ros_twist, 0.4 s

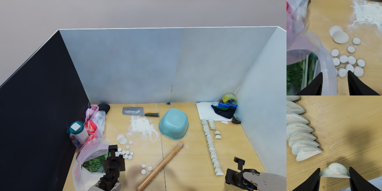R 352 -416 44, 22 -9 -97, -38 -93 0, 42. L 450 211 125, 76 7 -64, 8 -100 0, 35. Base. Camera 157 61 927, 68 0 -73, 0 -100 0

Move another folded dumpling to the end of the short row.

right_twist: {linear: {x: 0.143, y: -0.065, z: 0.002}, angular: {x: 0.00, y: -0.02, z: 0.24}}
right_gripper: {position: 0.040}
left_twist: {linear: {x: 0.000, y: 0.000, z: 0.000}, angular: {x: 0.00, y: 0.00, z: 0.00}}
left_gripper: {position: 0.036}
cmd_vel: {linear: {x: 0.000, y: 0.000}, angular: {z: 0.000}}
